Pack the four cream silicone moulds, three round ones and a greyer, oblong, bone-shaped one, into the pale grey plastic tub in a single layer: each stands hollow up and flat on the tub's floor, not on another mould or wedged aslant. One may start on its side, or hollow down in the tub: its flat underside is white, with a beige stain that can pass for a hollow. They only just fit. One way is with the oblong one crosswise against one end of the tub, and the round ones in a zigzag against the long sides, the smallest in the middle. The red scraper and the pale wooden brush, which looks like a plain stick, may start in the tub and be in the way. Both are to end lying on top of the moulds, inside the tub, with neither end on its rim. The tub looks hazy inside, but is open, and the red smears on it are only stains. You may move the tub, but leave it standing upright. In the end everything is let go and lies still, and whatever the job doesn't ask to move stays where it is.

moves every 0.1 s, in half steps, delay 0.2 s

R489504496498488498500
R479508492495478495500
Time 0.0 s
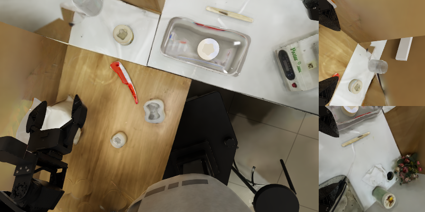C600 R570625305463582543574497567092e601601209 L415628244484560578598501520092e424609120

R476512489493474494500
R476512489493472494500
R478512489495476495500e527472508
R477510491497476493500e531468508
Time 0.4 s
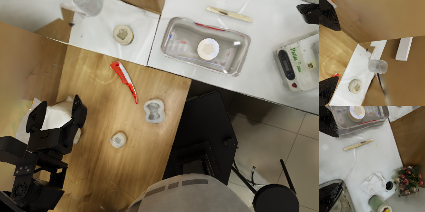C600 R566627303460585535562497578092e603599211 L415628244484560578598501520092e424609120

R480512488496472491500
R480512488495474493500
R478512489495476493500
R476510489495474493500e521468519
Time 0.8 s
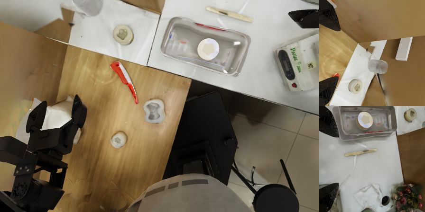C600 R561629301458587525546497589092e608593213 L415628244484560578598501520092e424609120

R478510489497474493500e523464519
R482512490498476491500
R478514487496474491500
R477510491497474493500
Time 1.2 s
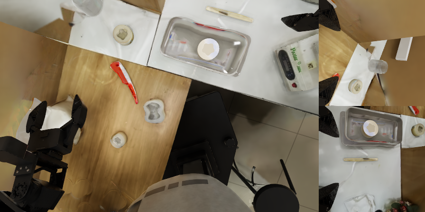C600 R556630299459590515529497596092e611588216 L415628244484560578598501520092e424609120

R477510491499476494500
R476510489498474491500e513464527
R476510489498474491500e512460529
R481508494500474492500
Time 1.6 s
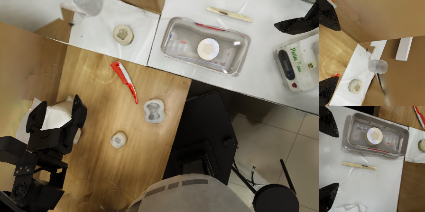C600 R551633297462592506510498599092e612584220 L415628244484560578598501520092e424609120

R477512491499474494500
R477510491500476492500
R478510489502476492500e501474527
R477508491502472492500e498474528
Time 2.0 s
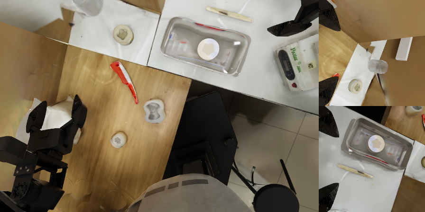C600 R547635295466594499491498600092e613579226 L415628244484560578598501520092e424609120

R479508492500474492500
R479510494502476492500
R477510493504474493500
R475510491502474492500
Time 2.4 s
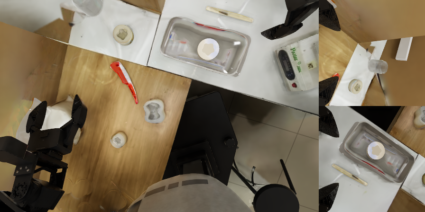C600 R542637293473596494473499596092e612576231 L415628244484560578598501520092e424609120

R475508491501474494500e487492524
R473508492503474495500e489490524
R479508494504476493500
R477510493504476493500
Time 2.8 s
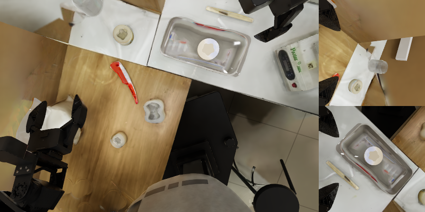C600 R537639291479597490455499589092e609576235 L415628244484560578598501520092e424609120

R475510493506474493500
R475508491505474495500e486496520
R475508491503474495500e488492520
R479508494506474493500
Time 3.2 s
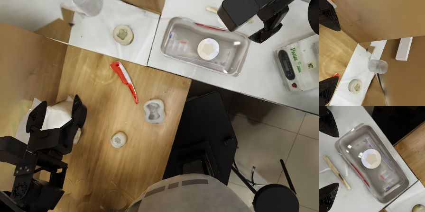C600 R531641289486599490437499578092e605577239 L415628244484560578598501520092e424609120

R477510493505476495500
R477510491503476495500
R481508494505478495500
R480506496505480497500e491488516
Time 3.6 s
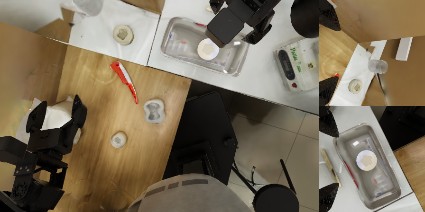C600 R528643287491599491425499566092e603577242 L415628244484560578598501520092e424609120

R483506494503484496500e492484519
R488504498505484497500
R486504497505484497500
R487504495502486498500
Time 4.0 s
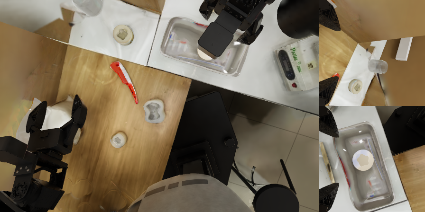C600 R524644286495600493417500556092e600577245 L415628244484560578598501520092e424609120

R489504496502488498500
R492504498504490499500e496486511
R490504498502490498500e495484513
R494502499502492498500
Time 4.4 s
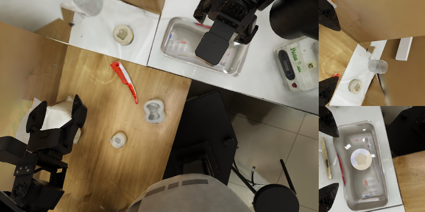C600 R521645285497600495412499547092e599577247 L415628244484560578598501520092e424609120

R492502498502492498500
R492502498502492498500
R491502496502492498500
R492504498502492498500e496486509
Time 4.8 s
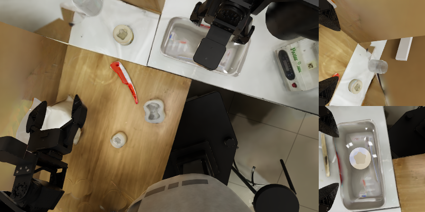C600 R520646285498600497409500542092e598575248 L415628244484560578598501520092e424609120

R493504496502490498500e496484511
R496500499502490498500
R492502498502492498500
R492502500502492498500
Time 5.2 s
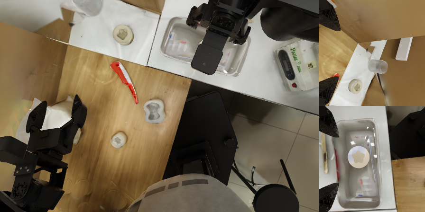C600 R518647284499600498407500536092e597574250 L415628244484560578598501520092e424609120

R492504498502492498500
R496502499502494498500
Re501488506
Re501486506
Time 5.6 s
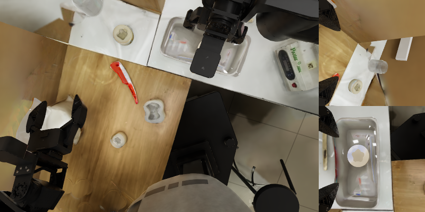C600 R517647284500600499405500531092e596574251 L415628244484560578598501520092e424609120

hold
hold
hold
hold
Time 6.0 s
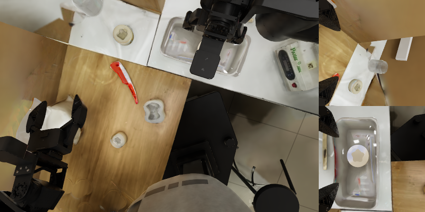C600 R517647284500600500405501530092e595573251 L415628244484560578598501520092e424609120

hold
R500510498511500498490
R503518496522500494490
R503526484524498491492
R504528482527498489500
R499522484520498494500
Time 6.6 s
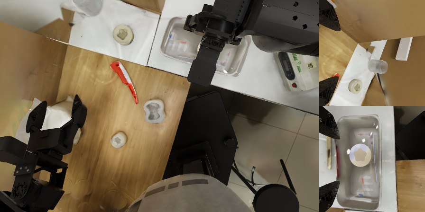C600 R517649285503599511405500531085e596574250 L415628244484560578598501520092e424609120

R500524482520498494500
R504526491526500491500
R500526480516498493500e488516500
R502526482518498493500e484518501
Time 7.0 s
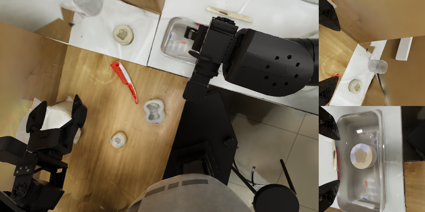C600 R518653284509595530405499531083e595578249 L415628244484560578598501520092e424609120

R501522494528498491500
R500526482518498491500
R504526482514500493500
R504520493518500493500
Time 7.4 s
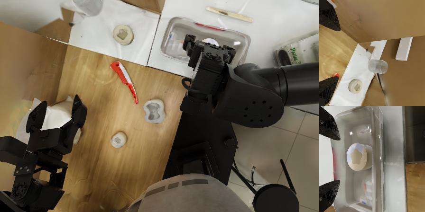C600 R518657282514588545405499530083e592583247 L415628244484560578598501520092e424609120

R502526488516498493500
R504524491514500493500
R504516493507500495500
R501514494504500499500
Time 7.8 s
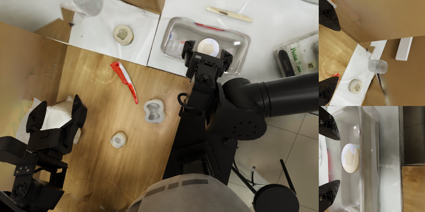C600 R518661281517581556405499530083e589589245 L415628244484560578598501520092e424609120

R502512500
R501516496503500496500
R500512500
R500514498504500499500
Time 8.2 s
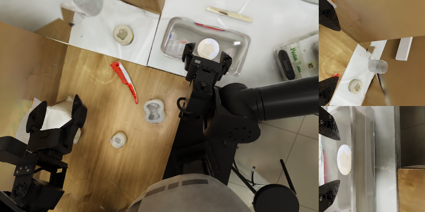C600 R519664280518579559405499531083e587591244 L415628244484560578598501520092e424609120

R502512500
R501512496
R500508500502500498500
R500508500
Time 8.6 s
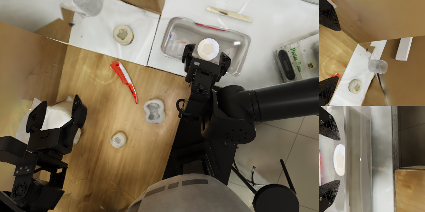C600 R519666280519577561405500531083e586593243 L415628244484560578598501520092e424609120

R500510498
R500510498
R500510500
R500512500502498498500
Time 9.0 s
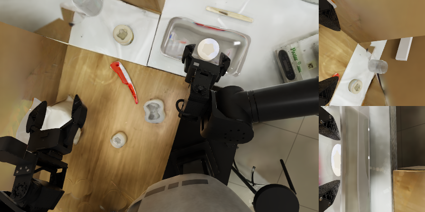C600 R519667280520576561405500531083e585594243 L415628244484560578598501520092e424609120

R500512500
R500512498
R500506500
R500504498500500500460
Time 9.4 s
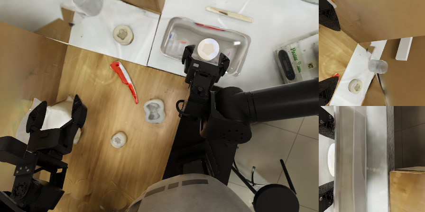C600 R519669280520576562405500530083e585595242 L415628244484560578598501520092e424609120

R498502498500500500460
R498502500502500500460
R500502500502500500460
R500502500500500500460
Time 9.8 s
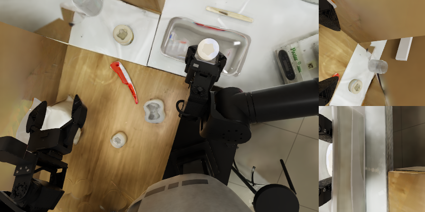C600 R519670280519576562405500530065e585595242 L415628244484560578598501520092e424609120

R500500500500500500460
hold
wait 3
R500486498489500502490
R500472498478500506490
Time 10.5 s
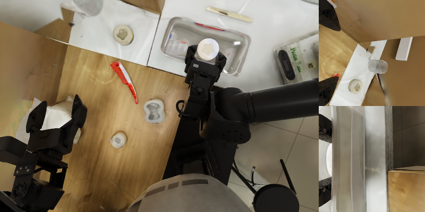C600 R519670280519575563405499530065e585594242 L415628244484560578598501520092e424609120

R498470502469500510490
R492472509469500514490
R492476511469502514490
R494482507467502514490
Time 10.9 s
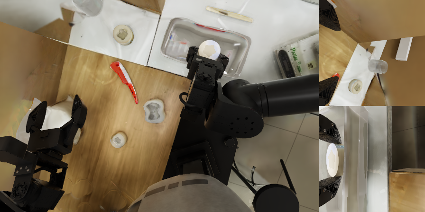C600 R519668277516587546405502530065e589588245 L415628244484560578598501520092e424609120

R494484509467500514490
R496484511469500514490
R497484514469502512490
R498488512467502512490
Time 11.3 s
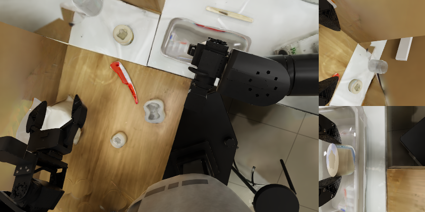C600 R518666276507598520404501529065e594580248 L415628244484560578598501520092e424609120

R495488513467502512490
R499490514467504512490
R496492511467502512490
R496492509467502512490
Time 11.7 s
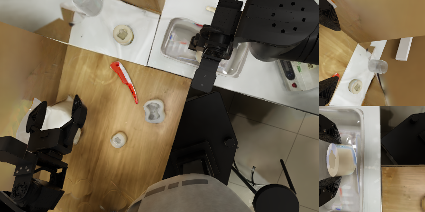C600 R518665275499600493404501529065e595576250 L415628244484560578598501520092e424609120

R496494509467502512490
R498494510467502512490
R497496505465502511490
R497498505465502511490
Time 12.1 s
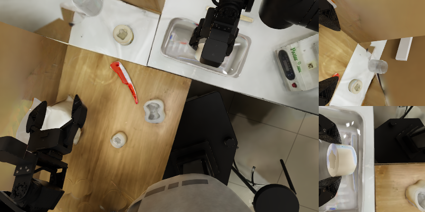C600 R517664274490594467404500529065e590577253 L415628244484560578598501520092e424609120

R497500505465502511490
R497502505465502511490
R498506508476504507490
R498510508487504502490
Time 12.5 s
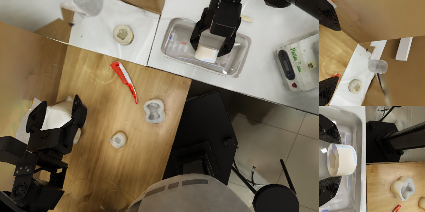C600 R516664273483580443404500529065e579582256 L415628244484560578598501520092e424609120

R499506504491500502490
R496506501493500505490e457502510
R497508504493502503490e451502508
R505508505494500499490
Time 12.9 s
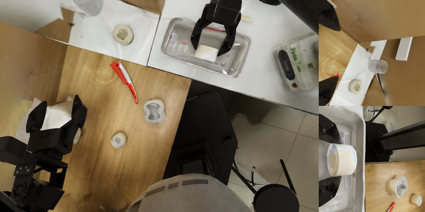C600 R516665274479573435405500530065e568586257 L415628244484560578598501520092e424609120

hold
R497500504
hold
R496498499
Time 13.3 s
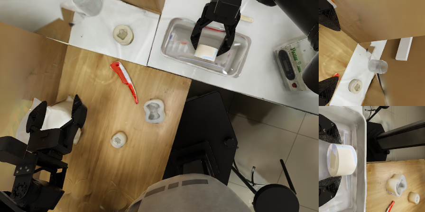C600 R516667274479571432405501531065e561587258 L415628244484560578598501520092e424609120

R498498500
hold
hold
hold
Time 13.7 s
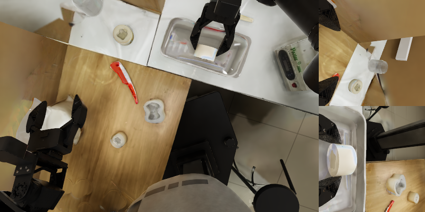C600 R516666274478571433405500531065e561587258 L415628244484560578598501520092e424609120

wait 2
R500500500500500500519
R500500500500500500519
R500500500500500500517
R500500500500500500508
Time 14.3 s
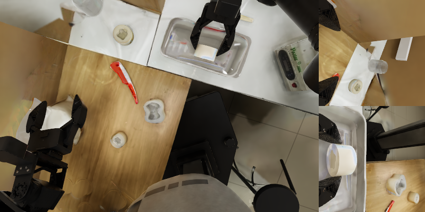C600 R516666274478571433405500531070e561587258 L415628244484560578598501520092e424609120

hold
hold
hold
hold
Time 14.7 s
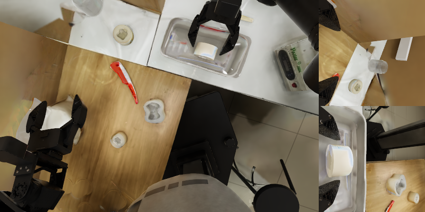C600 R516666274478571433405500531083e563586258 L415628244484560578598501520092e424609120

R500500502511500496500
R500502502522500492500
R506496499530496492500
R503496496535494491500
R501494496537496489500
R497494495535496491500
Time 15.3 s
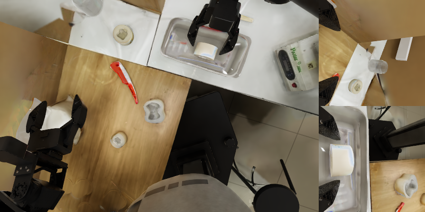C600 R516667275483582446405501532083e577580258 L415628244484560578598501520092e424609120

R499496494535496491500
R499498496535496491500
R497496493535496491500
R497496493535498489500
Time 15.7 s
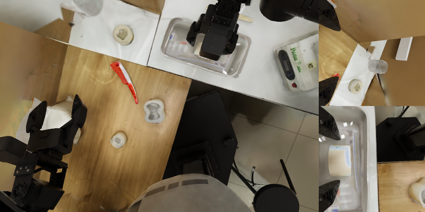C600 R517667276491595470405501531083e589573255 L415628244484560578598501520092e424609120

R498498489535498489500
R498502487535496491500
R500504488533496490500
R500504488533498488500
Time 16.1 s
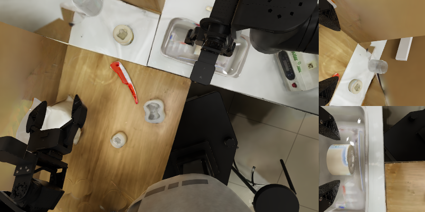C600 R517666278499600498405500531083e594572253 L415628244484560578598501520092e424609120

R498504487533498488500
R497506483531496490500
R499506485531498488500
R498508487533498488500
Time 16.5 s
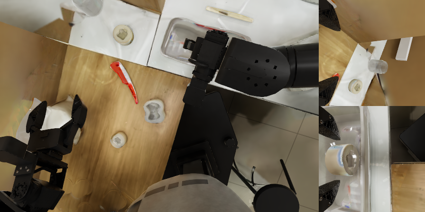C600 R517666279507597525405499531083e592577252 L415628244484560578598501520092e424609120

R498510487533498488500
R503510486531498488500
R502510490533498488500
R504510493533498486500
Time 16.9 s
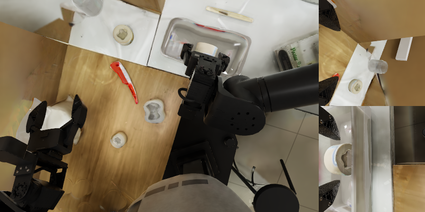C600 R517665279515586550405499530083e586584251 L415628244484560578598501520092e424609120

R504512491516500491500
R502510492
hold
hold
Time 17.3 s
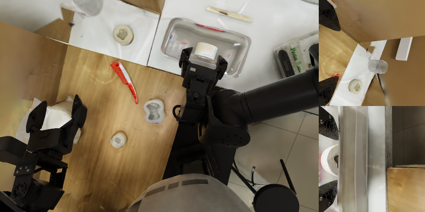C600 R517666278520574564404500529083e580591249 L415628244484560578598501520092e424609120

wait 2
R500506498
R500508498
R500506498
R500502498500498500460
R500502500502498500460
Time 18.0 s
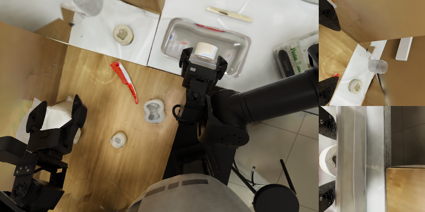C600 R517667278520575564405500530083e579591249 L415628244484560578598501520092e424609120

R500500500500500500460
R500502498500500500460
R500502498500500500460
R500500498500500500460
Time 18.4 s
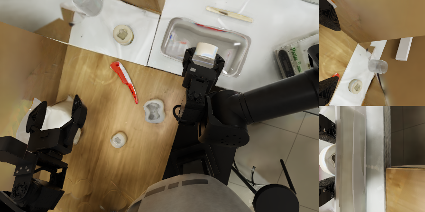C600 R517667278520574564405500530065e580592248 L415628244484560578598501520092e424609120

hold
hold
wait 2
R498476498491500502490
R498450498480500506490
